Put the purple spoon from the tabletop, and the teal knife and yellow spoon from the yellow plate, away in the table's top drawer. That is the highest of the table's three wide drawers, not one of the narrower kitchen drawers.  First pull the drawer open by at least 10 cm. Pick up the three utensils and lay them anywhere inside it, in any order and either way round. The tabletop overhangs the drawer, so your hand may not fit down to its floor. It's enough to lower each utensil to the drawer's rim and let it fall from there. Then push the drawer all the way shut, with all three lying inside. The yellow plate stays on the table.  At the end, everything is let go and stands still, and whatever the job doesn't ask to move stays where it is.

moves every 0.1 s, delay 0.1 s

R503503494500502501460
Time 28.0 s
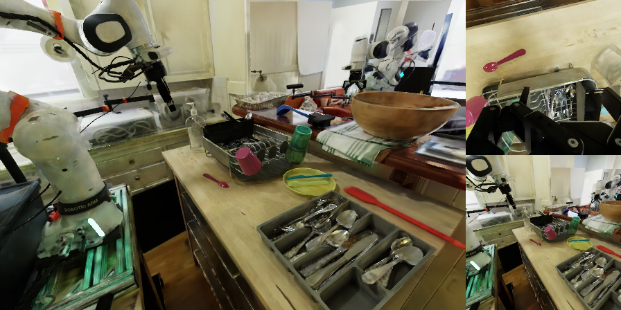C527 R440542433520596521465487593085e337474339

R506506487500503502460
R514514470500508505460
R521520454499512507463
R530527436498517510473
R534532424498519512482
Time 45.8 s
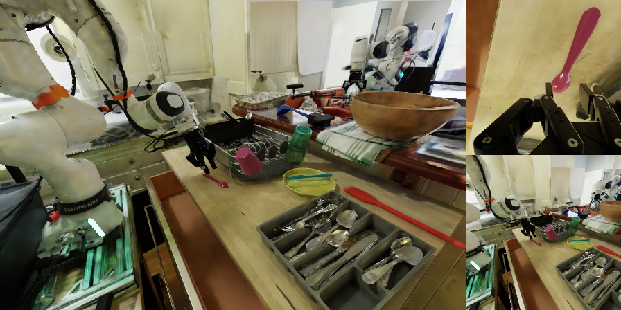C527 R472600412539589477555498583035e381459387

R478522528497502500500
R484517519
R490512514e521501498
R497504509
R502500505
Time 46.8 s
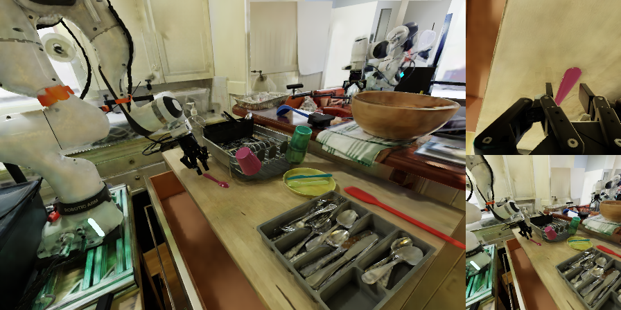C527 R463608422540588474556500583035e387460390

R502498500
hold
hold
hold
hold
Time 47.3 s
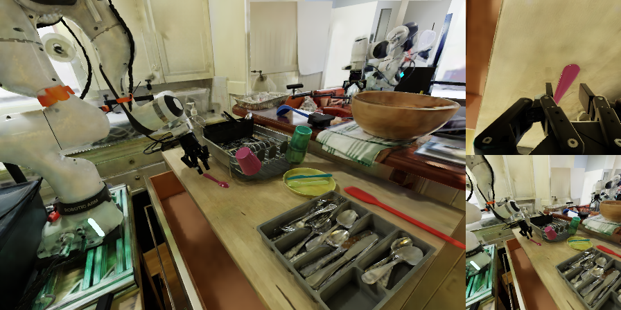C527 R464607422540588473556500583035e388460389

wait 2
R503501501501499498500
R505501503501499497500
R507501504502498497500
R508503504502498496500
R510505503502498496500
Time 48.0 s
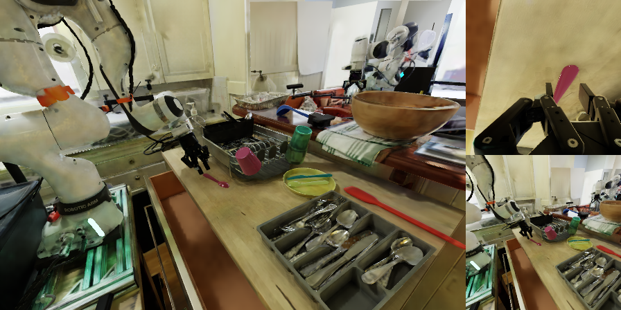C527 R465608423541587474556499583035e388460390

R509505501501498497500
R508507499500499497500
R508508499
R506508500
R506508501
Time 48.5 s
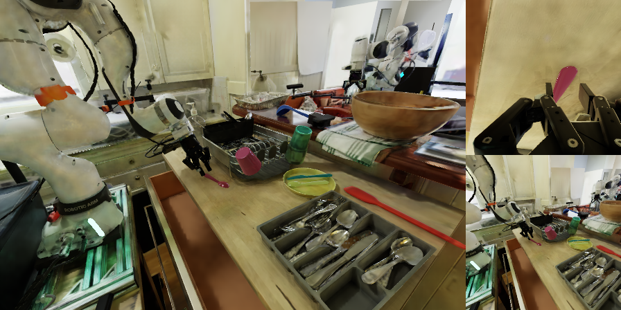C527 R466610422542587474555498583035e387461395

R505507502
R504506502
R504506502
R504505502
R504506502
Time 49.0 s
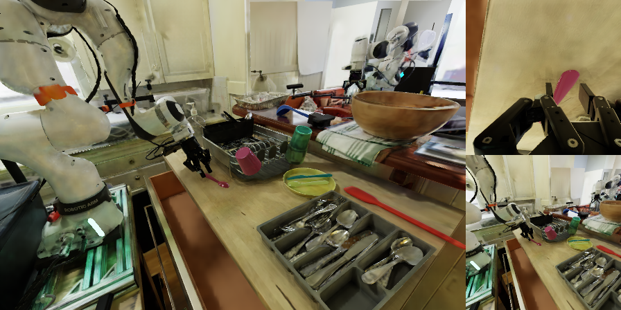C527 R466612422543587474555498584035e386463399

R504506502
R504506503
R504505503
R504505503
R504506502
